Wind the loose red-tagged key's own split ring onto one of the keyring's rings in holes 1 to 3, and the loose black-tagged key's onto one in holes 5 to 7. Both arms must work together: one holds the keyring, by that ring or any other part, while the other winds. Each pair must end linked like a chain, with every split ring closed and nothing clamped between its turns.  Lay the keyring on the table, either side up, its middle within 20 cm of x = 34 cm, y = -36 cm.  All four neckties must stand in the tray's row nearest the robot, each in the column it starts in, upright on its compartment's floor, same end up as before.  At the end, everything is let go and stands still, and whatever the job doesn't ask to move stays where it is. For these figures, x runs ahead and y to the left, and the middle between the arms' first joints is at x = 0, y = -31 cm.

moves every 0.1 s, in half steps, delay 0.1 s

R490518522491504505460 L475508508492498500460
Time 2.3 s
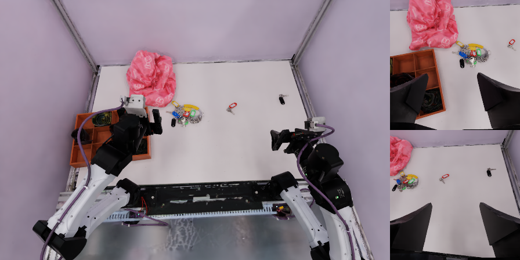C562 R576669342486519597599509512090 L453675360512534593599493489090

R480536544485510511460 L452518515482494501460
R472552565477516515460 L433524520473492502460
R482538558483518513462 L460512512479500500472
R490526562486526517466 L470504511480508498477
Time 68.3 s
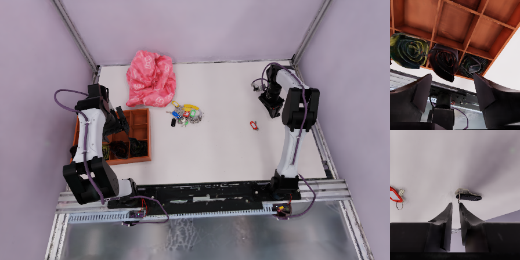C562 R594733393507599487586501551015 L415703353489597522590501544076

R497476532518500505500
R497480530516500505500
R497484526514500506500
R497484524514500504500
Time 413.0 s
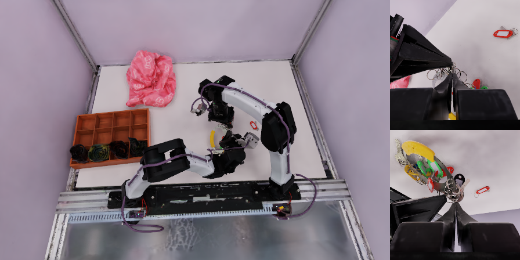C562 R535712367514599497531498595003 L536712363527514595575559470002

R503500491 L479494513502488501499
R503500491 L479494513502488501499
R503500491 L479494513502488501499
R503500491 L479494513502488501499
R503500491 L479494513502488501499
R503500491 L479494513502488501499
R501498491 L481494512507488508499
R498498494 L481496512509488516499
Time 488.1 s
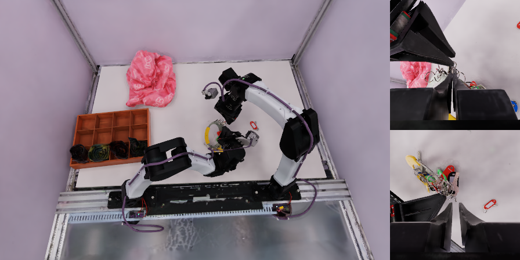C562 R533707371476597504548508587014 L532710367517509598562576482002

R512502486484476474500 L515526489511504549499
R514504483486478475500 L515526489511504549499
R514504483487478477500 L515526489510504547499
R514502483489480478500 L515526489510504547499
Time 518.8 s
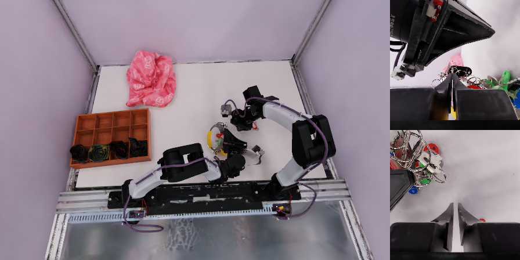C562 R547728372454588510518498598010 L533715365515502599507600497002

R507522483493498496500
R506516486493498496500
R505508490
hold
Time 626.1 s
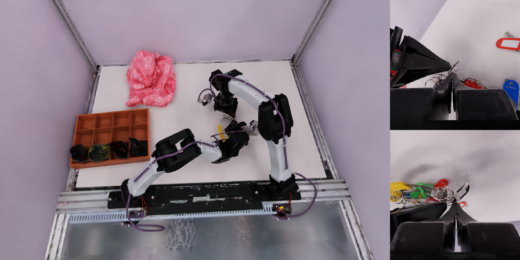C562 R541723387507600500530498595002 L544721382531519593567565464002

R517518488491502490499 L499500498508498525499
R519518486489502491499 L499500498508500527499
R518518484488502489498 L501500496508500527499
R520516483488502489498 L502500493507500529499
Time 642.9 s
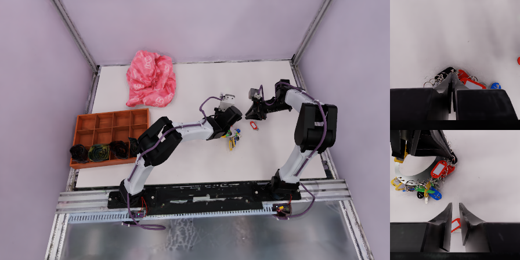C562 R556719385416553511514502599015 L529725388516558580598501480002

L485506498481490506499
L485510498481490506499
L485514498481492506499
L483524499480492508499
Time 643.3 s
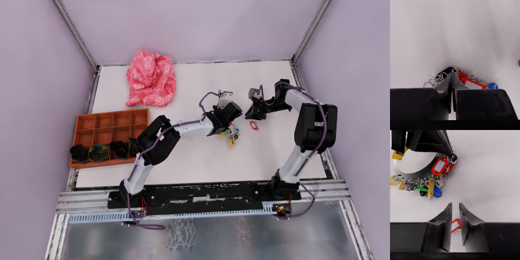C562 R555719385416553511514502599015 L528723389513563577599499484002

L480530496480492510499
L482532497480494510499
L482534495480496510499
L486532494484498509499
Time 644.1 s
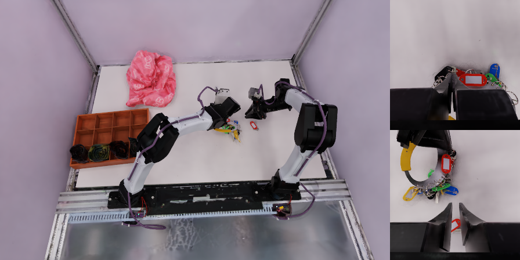C562 R555718386416553511514502599015 L525725389511569571599498487002

L496522493492500509499
L496522493492500509499
L493522492494500508499
L491518492495500506499
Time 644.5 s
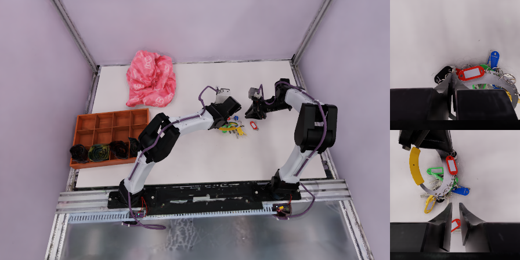C562 R555718386416553511514502599015 L525726389509571570599500487002

L491512492497500505499
L494508495
L497506497
L496504499
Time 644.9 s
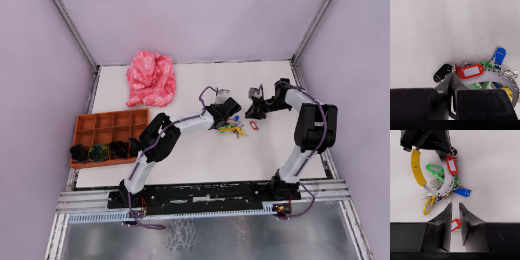C562 R555718386416553511514502599015 L525727389508571569599501487002

L496504499
L496504499
L498504499
L498504499
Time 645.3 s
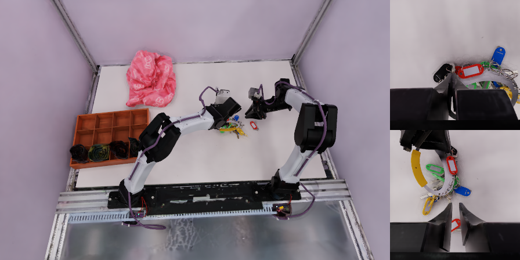C562 R556718386416553511514501599015 L525727389508572569599501487002

L496504499
L496504499
L498504499
hold
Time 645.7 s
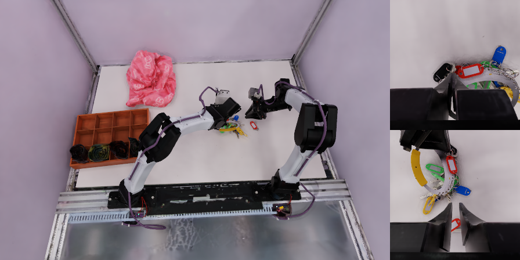C562 R556719386416553511514501599015 L524728388508572569599501487002

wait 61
L500502500
L500504500
L500504500
L500504500
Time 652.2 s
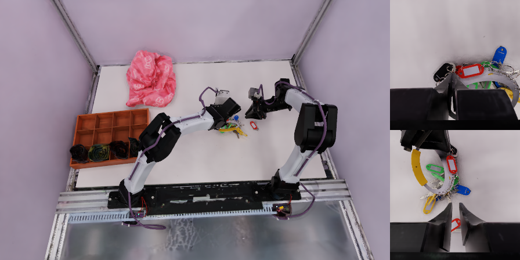C562 R556719386416553511514502599015 L524728389508571570599501488002

L500504500
L500504500
L500504500
hold
L499504498
L498504499
L498504499
L498504499
L499504498
hold
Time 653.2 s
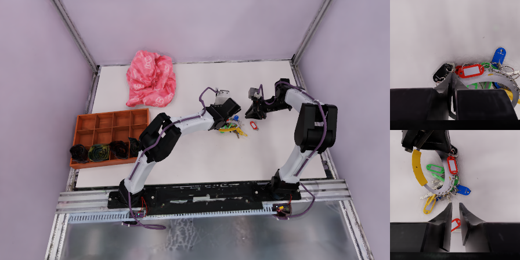C562 R556719386416553511514502599015 L524728389508571570599501488002

L498502499
L498502499
hold
L499502496
L499502496498500501514
L499502498498500501510
L499500498498500501509
hold
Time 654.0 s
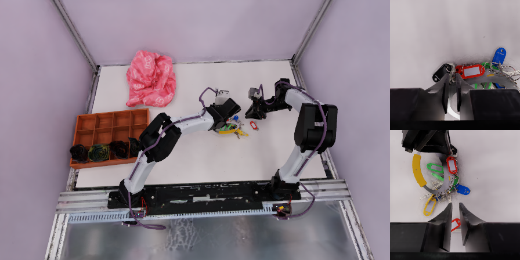C562 R556719386416553511514502599015 L524728389508571570599501488012

hold
hold
hold
hold
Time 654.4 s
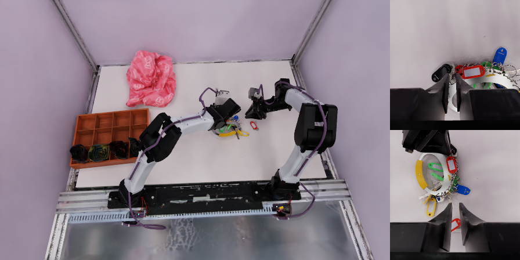C562 R556719386416553511514502599015 L524728389507572569599502488012

hold
L502496501
L502496501
L505496503
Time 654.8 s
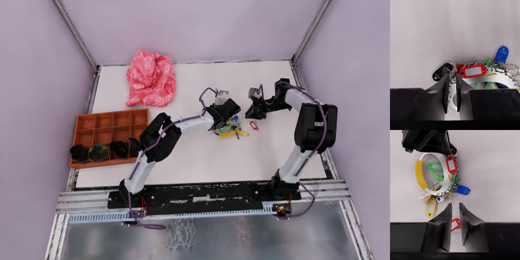C562 R556719386416553511514502599015 L524729388507572569599502488012

L505496503
L505494503
L505496503
L505496503
L502496501
hold
L502494499
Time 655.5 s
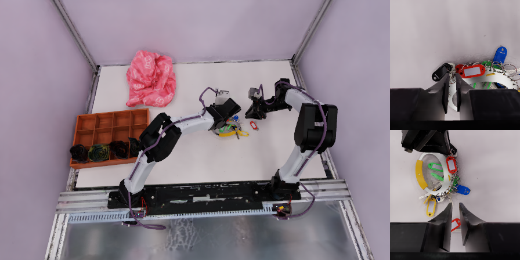C562 R556719386416553511514502599015 L524728389507572569599502487012

L501490498498498501500
L501482496
L498478492494496500500
L494476487492494500500
L493470483490492501500
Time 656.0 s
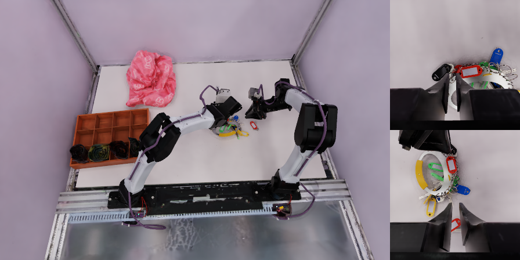C562 R556719386416553511514502599015 L525725389507573568599501488012

L492478473483482499500
L490490461477472499500
L487506450470462499500
L483522438465456500500
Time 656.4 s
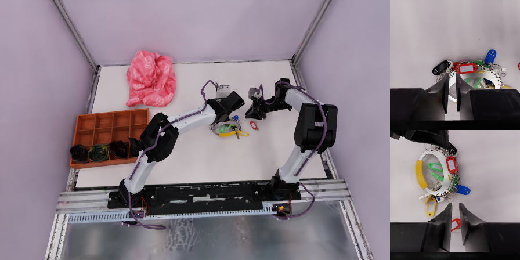C562 R556719386416553511514502599015 L525719388503576564600497498012

L480532429463454501500
L482528422461454502500
L483524424463456501500
L485518429466458500500
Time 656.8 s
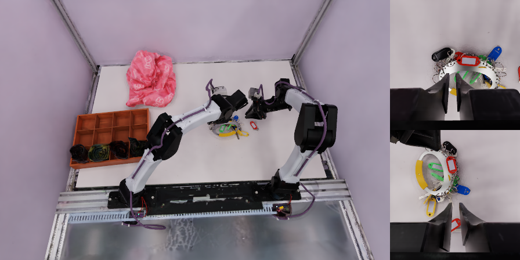C562 R556719386416553511514502599015 L525722382493586551598496520012

L482516434469464501500
L484514446478474503500
L487512452480478504500
L488512455482480503500
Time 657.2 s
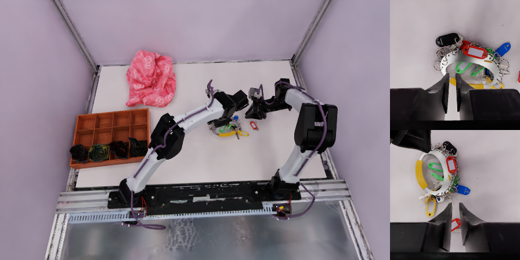C562 R556719386416553511514502599015 L523723377488591541594497535012

L491510457482480503500
L490512455480480504500
L492510459482482503500
L491510465485486505500
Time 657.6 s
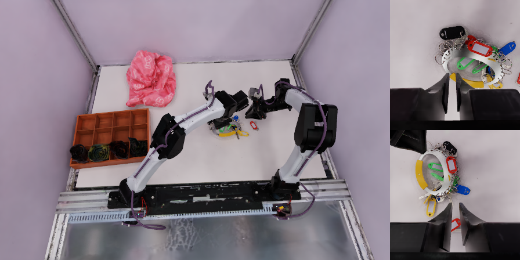C562 R556719386416553511514502599015 L524723374487593534590497544012

L491508469489492505500
L490508476492496507500
L491506478494498506500
L492506480496500507500
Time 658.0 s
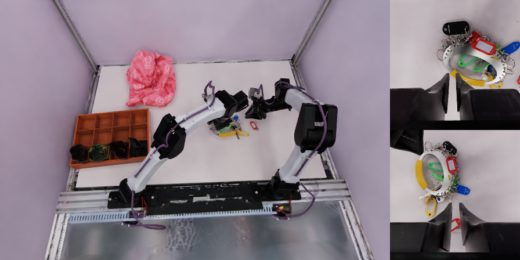C562 R556719386416553511514502599015 L523724373486594531588498547012

L493506483495500506500
L496506487
L497504490
L496504495
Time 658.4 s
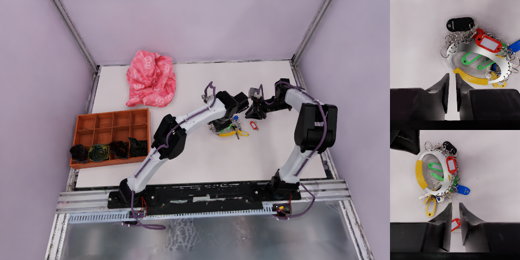C562 R556719386416553511514502599015 L523724371484594529588500547012

L498504499
hold
hold
hold
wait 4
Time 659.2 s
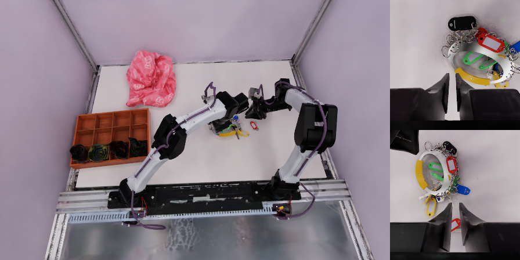C562 R556719386416553511514502599015 L522724370483594529588501547012

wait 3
R494502500502496499500
R489502499502494499500 L499500502501498498500
R480504498501490498500
R474506497501486498500 L498498501503496497500
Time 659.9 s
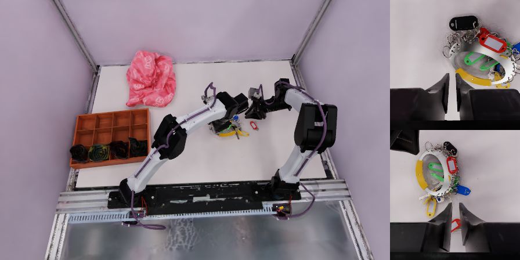C562 R555718386416553510513501599015 L521726370481594528588504547012

R468508499501482496500 L502488506507494489500
R465514496500480494500 L502484508509492487500
R462516493500476492500 L501474510511488482500
R460518491499474490500 L505456517515486474500
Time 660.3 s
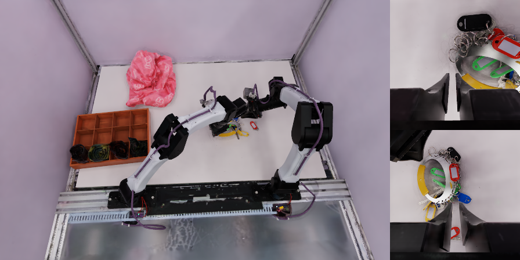C562 R549719386416554503504501600015 L519732368479594526587506548012

R458518492499472490500 L506446521518482471500
R457518490499472490500 L505446524520480469500
R472516490499478490500 L506452525520480469500
R488512489498486492500 L501460525520478469500
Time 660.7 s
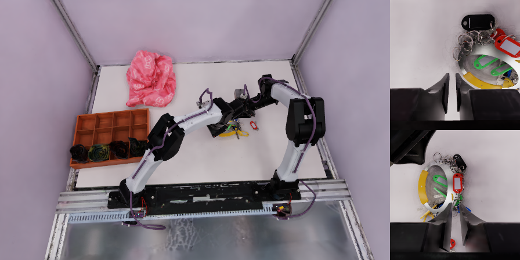C562 R541721386418557492491500600015 L518730367485594529585497553012

R501508491498494494500 L502460529520478469500
R506506494 L503458530521476466500
R507506496 L503456530521476464500
R505506496 L503456530521474464500
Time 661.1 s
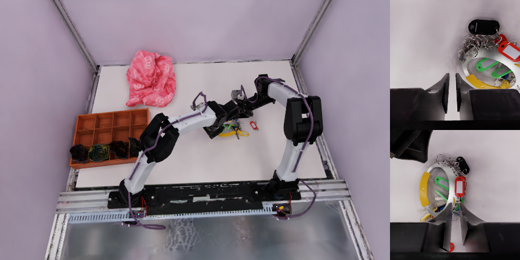C562 R541721385419558490489501599015 L516730367490594533579488560012

R505506496 L503454530522474464500
R504504499 L504456532522474464500
R502504499 L501458531522474464500
L502456533524472461500
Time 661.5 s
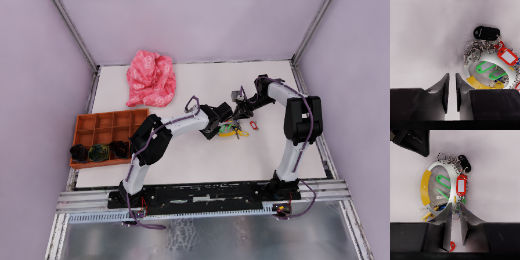C562 R541722384420559489488501599015 L514730367496593537571477566012

L507460536519478467500
L511464536517484474500
L516466539514488479500
L512474532512492484500
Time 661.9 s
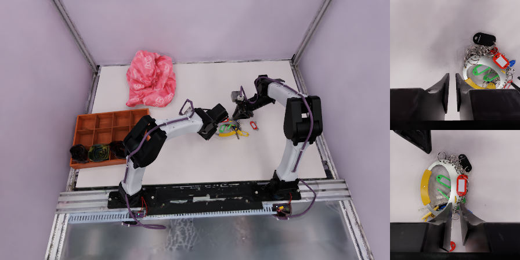C562 R541722384420559489488501599015 L514729369501591542564468570012

L506480527509494487500
L504486526509494489500
L503484524507494489500
L503482522508496491500
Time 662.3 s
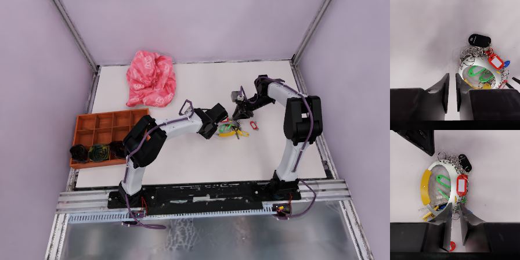C562 R541722384420559489488501599015 L514730370502590543562465570012

L505480522506496492500
L502480520506496492500
L502480520506496492500
L501480518506496492500
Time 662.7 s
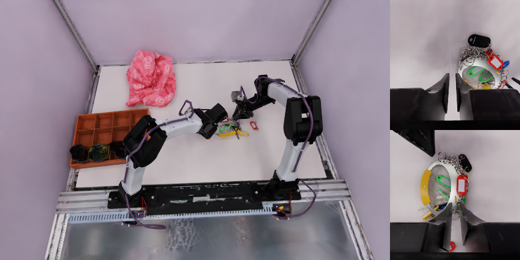C562 R541722384420559489488501599015 L514730370503590543562465570012

L503482516505496494500
L504484511505498494500
L504484505
L506484505
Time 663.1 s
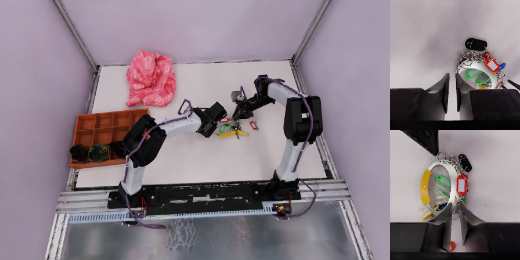C562 R541722384420559489488501599015 L514729372503590544561463570012

L503486503
L501490502
hold
hold
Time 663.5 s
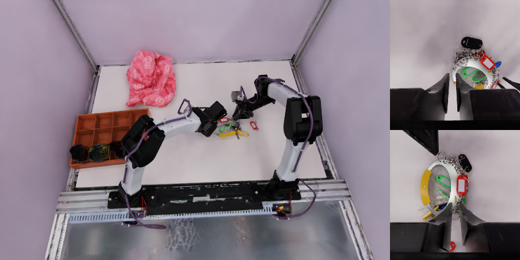C562 R541722384420559489488501599015 L514727373505589546560461570012

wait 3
L500502500
L501504502
L501504504
L501506504
L502508506
L504510507
L504510507
L504512507
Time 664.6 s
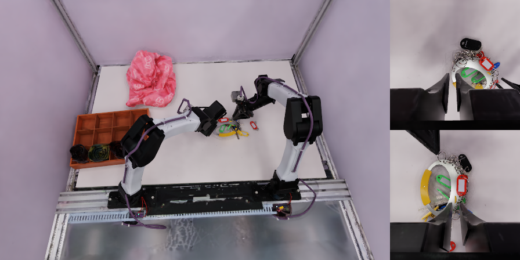C562 R541722384420559489488501599015 L514727373505589546559460570012

L504516507
L506518506
L506518506
L506520505
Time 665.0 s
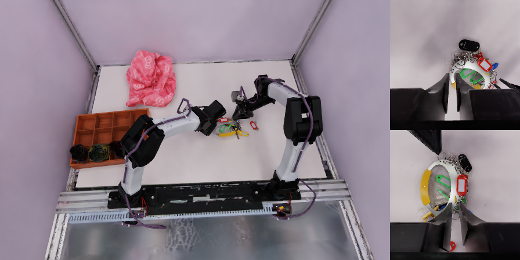C562 R541722384420559489488501599015 L514727374505588546559460570012

L504522505
L504524505
L506524505
L505526503
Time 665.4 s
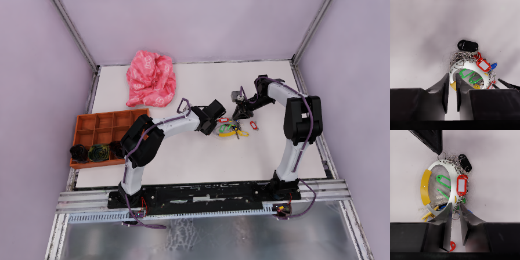C562 R541722384420559489488501599015 L514727375506588547558459570012

L504526501497502505500
L504526501497502505500
L502526501495502506500
L504526501495502506500
L504524501497502505500
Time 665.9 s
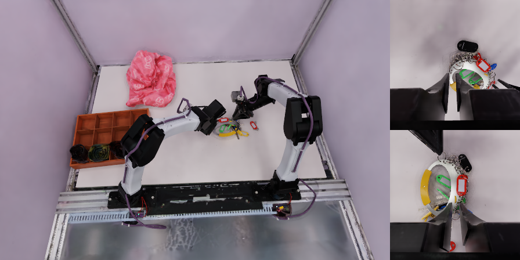C562 R541722384420559489488501599015 L515728375505588546558460571012

L502516499
L500504500
hold
hold
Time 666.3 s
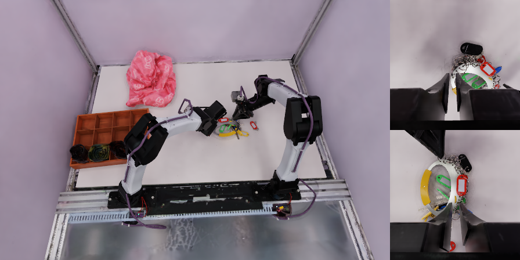C562 R541722384420559489488501599015 L514730375504589545559461571012

hold
hold
hold
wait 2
L500498500500500500488
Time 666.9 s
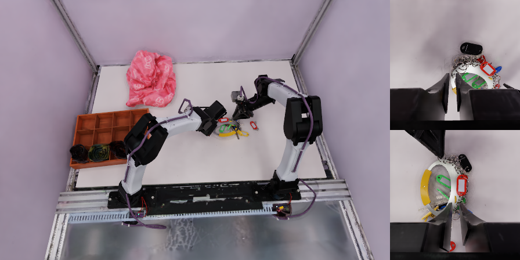C562 R541722384420559489488501599015 L515730375504589545560461570012

L500498500500500500488
L500498500500500500494
hold
hold
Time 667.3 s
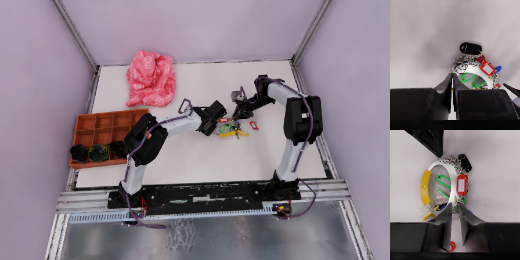C562 R541722384420559489488501599015 L515730375504589545560461570002

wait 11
R506498500500504500500
R510496499501506502500
R520494498501512502500
R527492494499518504500
R540482494500526506500 L500498500
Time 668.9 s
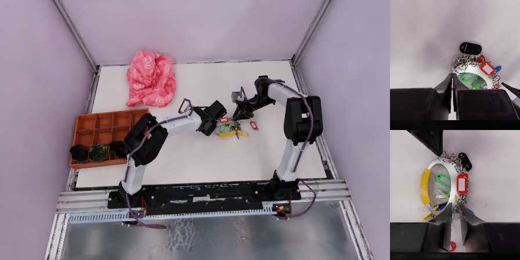C562 R543724384420559491490503600015 L515730375504589545560461570002

R543470497504532507500 L500496500496500501499
R551462501507538508500 L500494500495500504499
R555460502507542508500 L500492500493500504499
R548468500505542511500 L499496498490500507499
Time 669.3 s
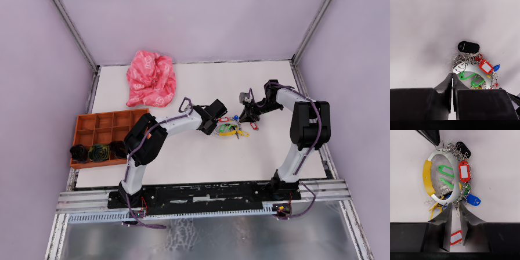C562 R551722382418557504507503600015 L515727376504589545560461570002

R539476498506538513500 L496502495485500511499
R530482495506536513500 L496504493484502517499
R526484496506534513500 L495500491485506519499
R529482499509534514500 L494498487489510524499
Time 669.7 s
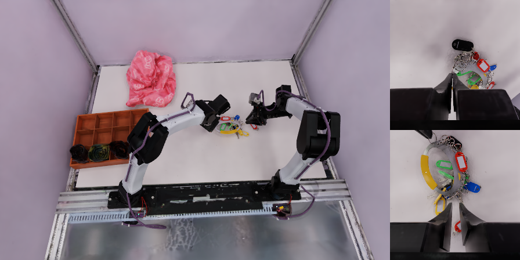C562 R557721379418554519526504597015 L517724377501591542561466572002

R530482501509536514500 L491494486492514528499
R532482501510536514500 L490494486495516531499
R531482499510536514500 L491494484496516535499
R532480501510536514500 L490496482497518537499
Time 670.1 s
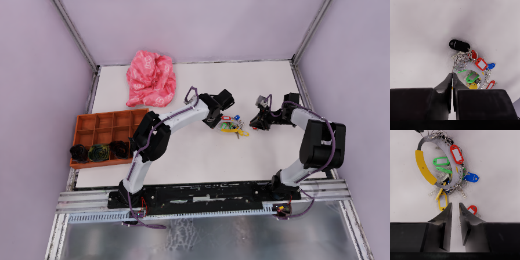C562 R562722377420549534542506591015 L518720378496591540567472569002

R534480502511538515500 L492496480497518537499
R536482502511538515500 L488496481499518538499
R537484499511540515500 L488494483501520537499
R536484502512538513500 L490486482508526539499
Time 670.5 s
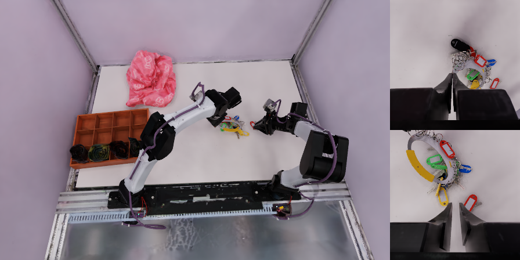C562 R567722374425544549558508581015 L520717378489590541574480564002

R534486502512538513500 L492478481514530540499
R531490505514534512500 L494470481519534540499
R527494506514534512500 L499466484521536540499
R527496506516532512500 L501464489522538539499
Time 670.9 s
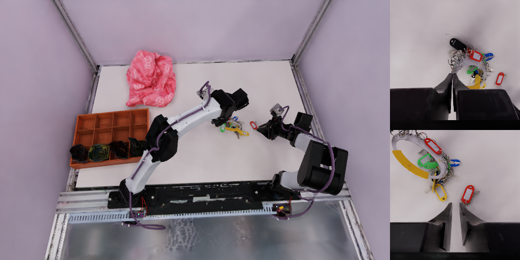C562 R571723371432538562570511570015 L522711376485586550585485551002

R528494508518534511500 L500464494525538540499
R531492512520534511500 L499468496526534536499
R529492514521532508500 L499468498524532532499
R527494519520524504500 L500470500526530523499
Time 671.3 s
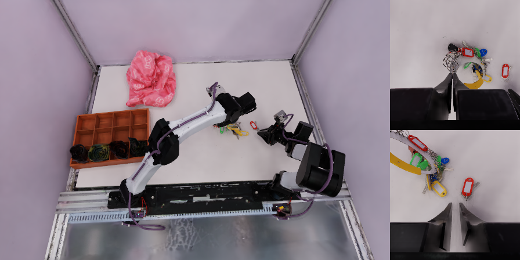C562 R572726369438531572578516561015 L524707374484579559594494535002

R523500522519518500500 L501466502526528515499
R522502525518514497500 L501462502528526508499
R519502521517512495500 L509446503531526499499
R518502519517510495500 L514436504534528496499
